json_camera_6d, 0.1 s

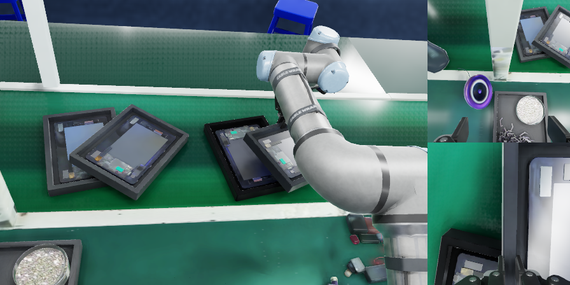R 217 -61 1203, -25 71 66, 55 66 -51, 15. L -436 36 499, -18 28 94, 98 -2 19, 88. Camera 864, 12 -69 -71
{"right": {"position": [0.217, -0.061, 1.203], "rotation": [0.796, -0.235, 0.557, 0.551, 0.662, -0.508], "gripper": 0.015}, "left": {"position": [-0.436, 0.036, 0.499], "rotation": [-0.076, -0.960, 0.270, 0.981, -0.023, 0.192], "gripper": 0.088}}

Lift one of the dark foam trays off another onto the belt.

{"right": {"position": [0.256, -0.055, 1.185], "rotation": [0.556, -0.496, 0.667, 0.811, 0.499, -0.305], "gripper": 0.000}, "left": {"position": [-0.436, 0.036, 0.499], "rotation": [-0.076, -0.960, 0.270, 0.981, -0.023, 0.192], "gripper": 0.088}}
